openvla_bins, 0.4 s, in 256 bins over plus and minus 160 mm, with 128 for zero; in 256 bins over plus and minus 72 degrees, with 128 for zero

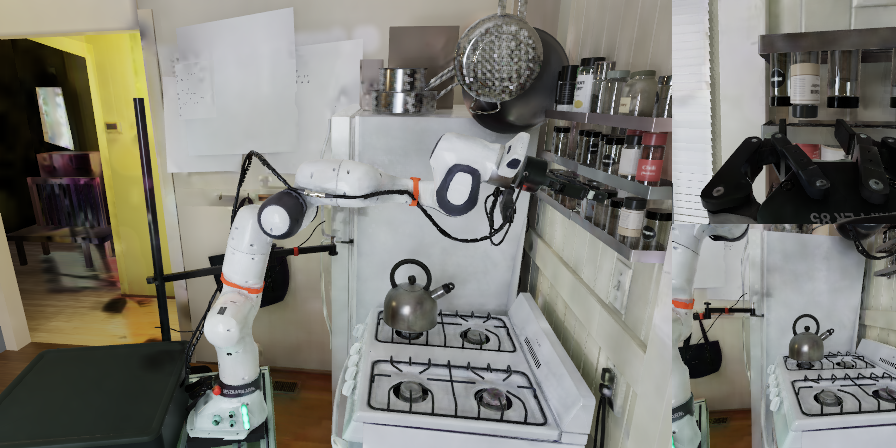R 542 -62 912, 93 32 -20, 29 -27 92, 56. Camera 795, 0 -96 -28

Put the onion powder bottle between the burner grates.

163 138 123 128 128 129 142
